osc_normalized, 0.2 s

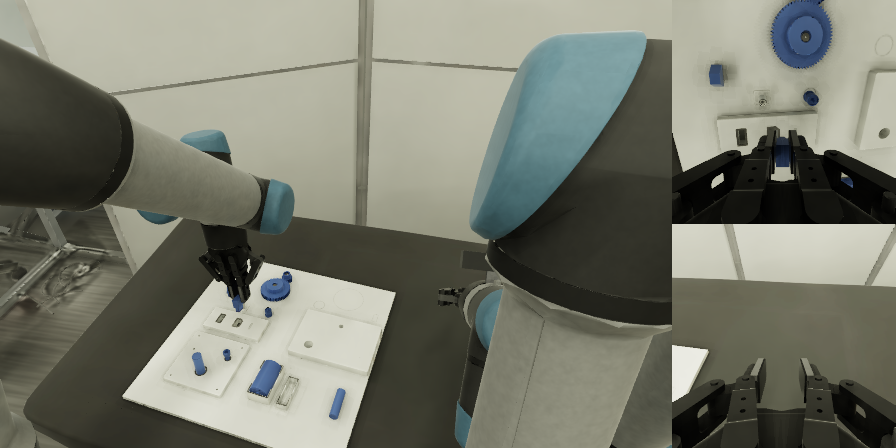R 475 -144 126, 78 0 -62, 0 -100 0, 30. L 459 279 78, -18 -15 -97, -13 -98 17, 11. Camera -123 -12 700, 79 14 -60, 18 -98 0

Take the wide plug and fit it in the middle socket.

[0.000, 0.000, 0.000, 0.000, 0.000, 0.000, 0.30, 0.002, -0.007, 0.002, 0.010, -0.004, 0.009, 1.00]
